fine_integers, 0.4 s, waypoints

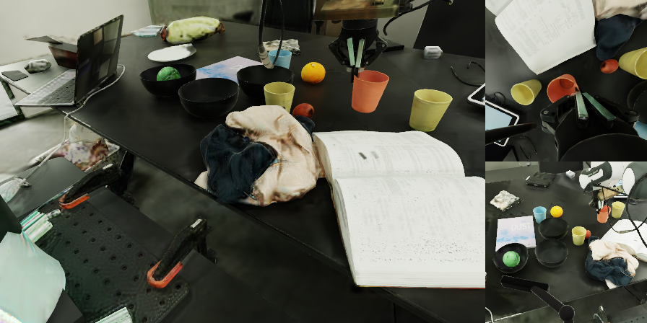R 758 -59 114, 4 -10 -99, -22 97 -11, 4. Camera 53 -317 378, 60 54 -59, 65 -76 -2
75782,-5857,11354,-3459,30869,-1622,372

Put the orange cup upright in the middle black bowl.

74333,-5837,12210,-3567,31034,-1780,0
